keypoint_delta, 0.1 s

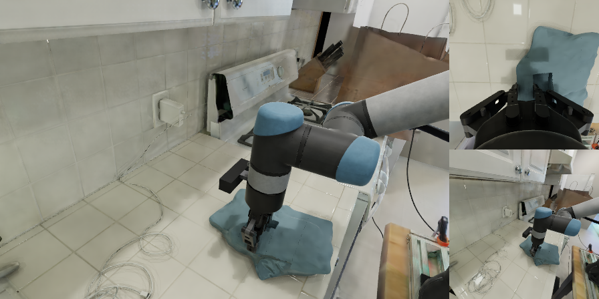R 104 460 414, 0 100 0, 50 0 86, 29. Camera 515, 4 50 86, 100 -8 0

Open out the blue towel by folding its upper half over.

R509465514508499515478501465
